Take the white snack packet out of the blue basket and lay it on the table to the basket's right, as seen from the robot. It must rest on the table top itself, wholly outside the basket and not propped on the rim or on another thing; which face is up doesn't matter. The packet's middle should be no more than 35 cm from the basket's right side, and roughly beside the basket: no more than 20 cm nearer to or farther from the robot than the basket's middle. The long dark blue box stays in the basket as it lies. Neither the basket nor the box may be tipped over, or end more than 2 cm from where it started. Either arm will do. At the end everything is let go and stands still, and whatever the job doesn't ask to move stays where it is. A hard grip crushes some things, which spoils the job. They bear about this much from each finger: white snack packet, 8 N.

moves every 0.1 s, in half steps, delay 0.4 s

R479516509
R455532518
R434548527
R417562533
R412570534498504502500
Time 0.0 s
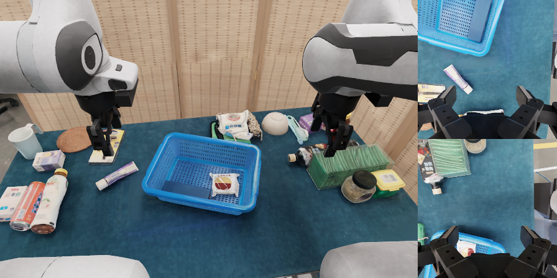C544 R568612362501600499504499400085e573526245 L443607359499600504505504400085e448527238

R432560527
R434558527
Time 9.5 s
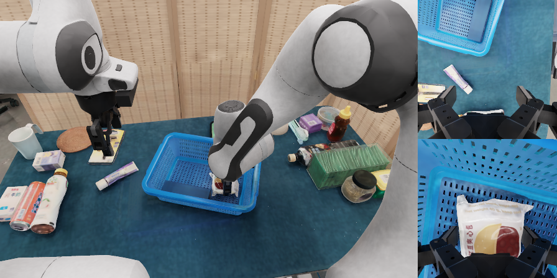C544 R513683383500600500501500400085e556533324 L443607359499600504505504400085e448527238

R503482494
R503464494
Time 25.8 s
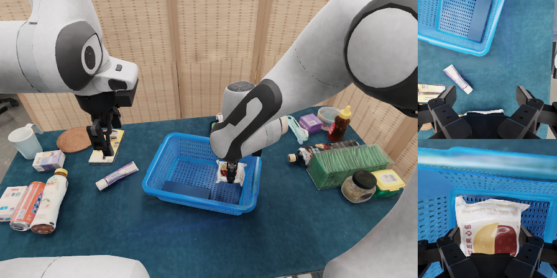C544 R518664386499600499485499401074e561524309 L443607359499600504505504400085e448527238

R598464462500490498500
R592488461500490498500
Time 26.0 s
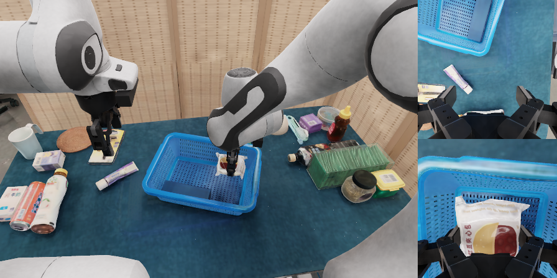C544 R518656386499600499486499401074e562522303 L443607359499600504505504400085e448527238

R592500461500490498500
R590500462500490500500
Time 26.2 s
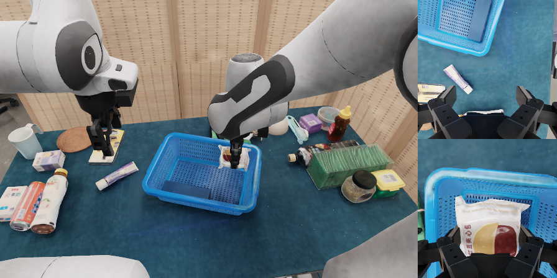C544 R524648384499600500489500401074e564520294 L443607359499600504505504400085e448527238

R581500467500490500500
R583498469502490500500
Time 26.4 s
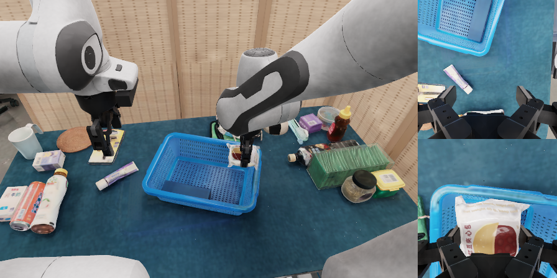C544 R530647382500600500491500400074e565519290 L443607359499600504505504400085e448527238

R585498470504488501500
R581498471504490501500
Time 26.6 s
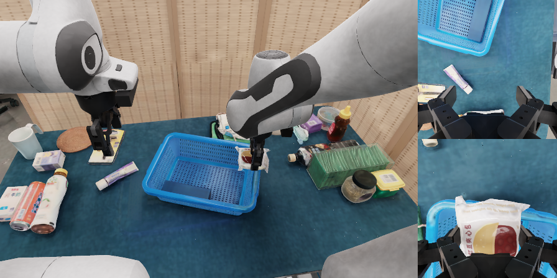C544 R536648379500600499493499400074e566518286 L443607359499600504505504400085e448527238

R583504471504490501500
R583510471504488501500
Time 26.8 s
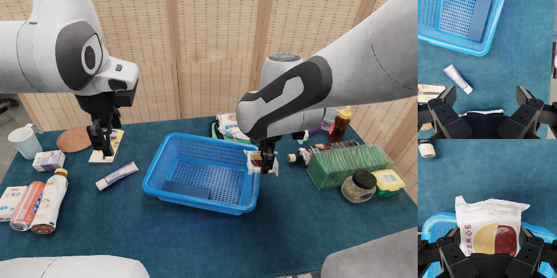C544 R544648376500600498497498400074e568518283 L443607359499600504505504400085e448527238

R578514475504488501500
R576530480506488501500
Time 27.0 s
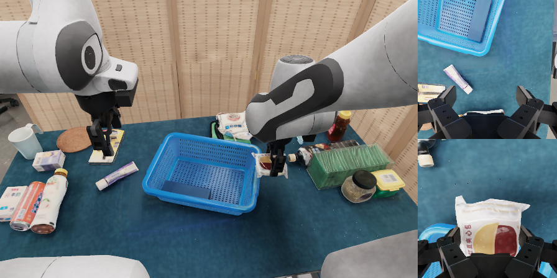C544 R551648373500600498499498400074e569518279 L443607359499600504505504400085e448527238

R573544482506488499500
R566550487506488499500
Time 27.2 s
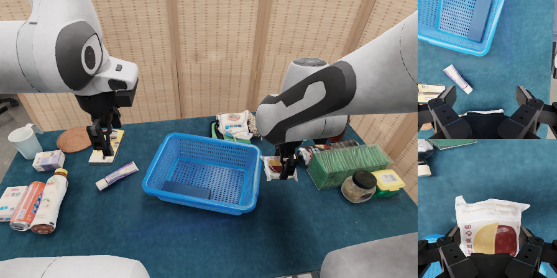C544 R555649371500600497501497400074e569518277 L443607359499600504505504400085e448527238

R556566490507488497500
R547582497505490497500
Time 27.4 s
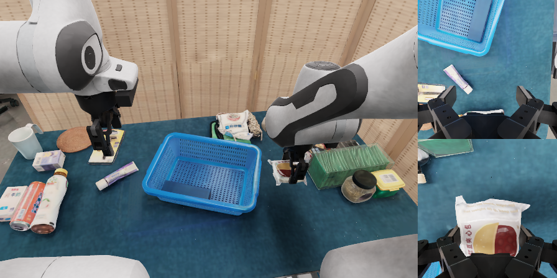C544 R561650369499600497504497400074e570518276 L443607359499600504505504400085e448527238

R538586501503492496500
R527594506503494496500
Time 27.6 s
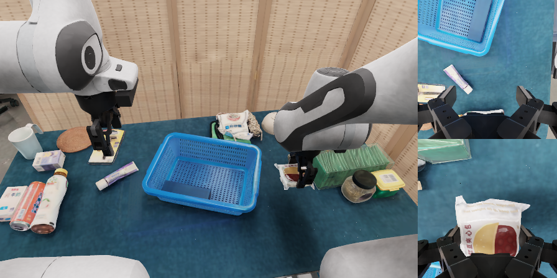C544 R566653367499600498506498400074e571518276 L443607359499600504505504400085e448527238

R519594511
R514590512
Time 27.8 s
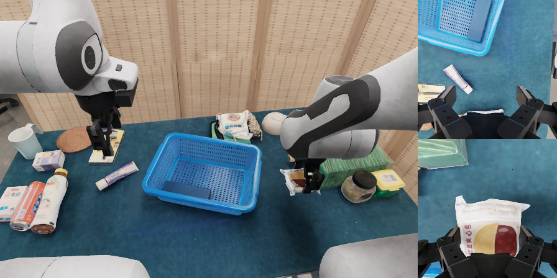C544 R569658365499600499508499400074e571518278 L443607359499600504505504400085e448527238

R510576514
R510566516
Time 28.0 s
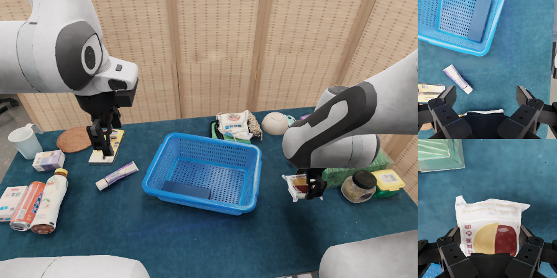C544 R571663364499600499509499400074e571518284 L443607359499600504505504400085e448527238

R510554518
R509546521
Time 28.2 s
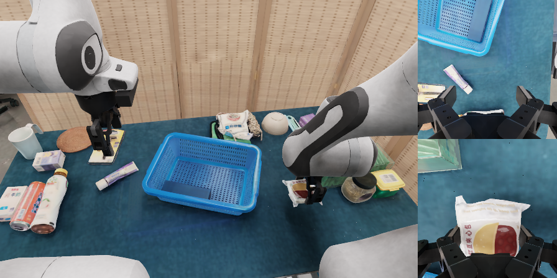C544 R572669364499600500510500400074e572519291 L443607359499600504505504400085e448527238

R507540521
R507536523
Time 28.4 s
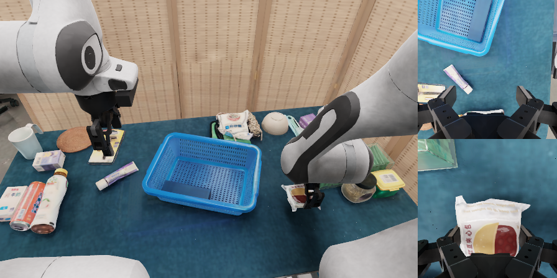C544 R572674363499600499510499400074e572520296 L443607359499600504505504400085e448527238

R507534521
R507534521
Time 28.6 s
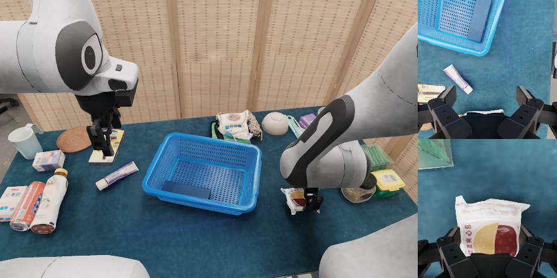C544 R572677363500600499510499400074e572521300 L443607359499600504505504400085e448527238

R507534521
R507528521
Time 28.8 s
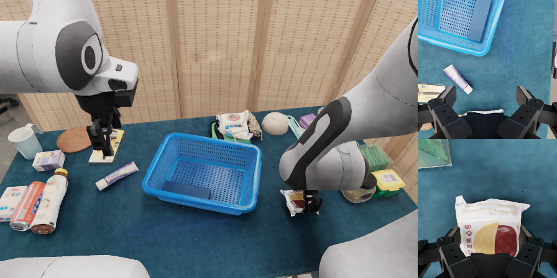C544 R572678363500600499510499401074e572521303 L443607359499600504505504400085e448527238

R507522521
R507518521
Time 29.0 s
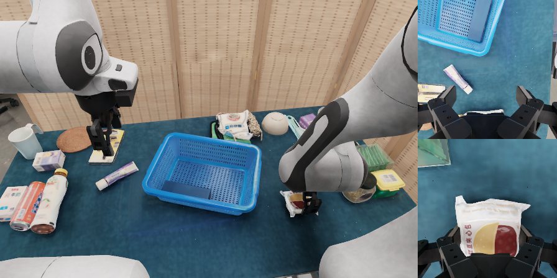C544 R572680363500600499510499401074e572522305 L443607359499600504505504400085e448527238

R505514521
R504512517
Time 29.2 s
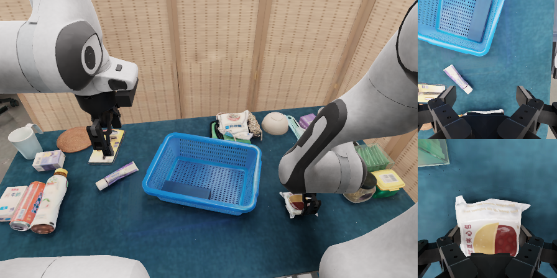C544 R572682363500600499510499401074e572523307 L443607359499600504505504400085e448527238

R501510510
R497506506
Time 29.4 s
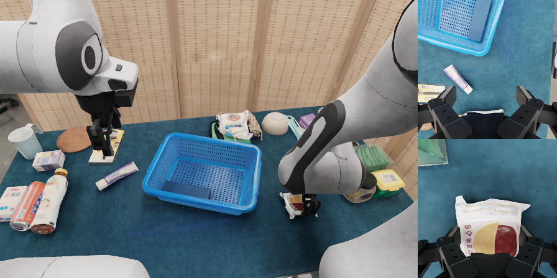C544 R572682364500600499511499401074e572523308 L443607359499600504505504400085e448527238

R496502501
R494498499
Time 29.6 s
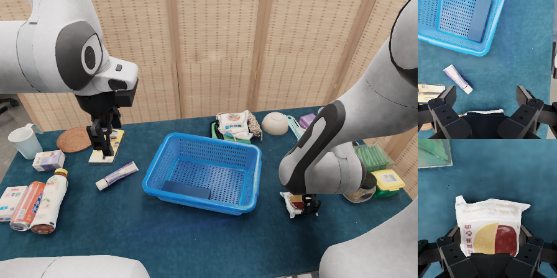C544 R573683365500600500512500401074e573524310 L443607359499600504505504400085e448527238

R494498497
R496498497
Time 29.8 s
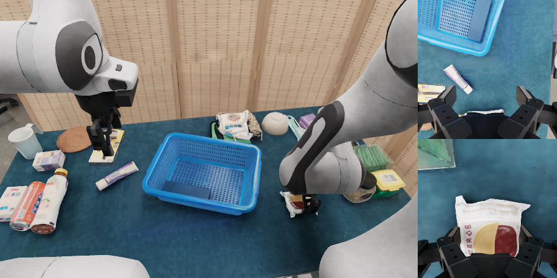C544 R573684366500600500512500401074e573524311 L443607359499600504505504400085e448527238

R496498497
hold
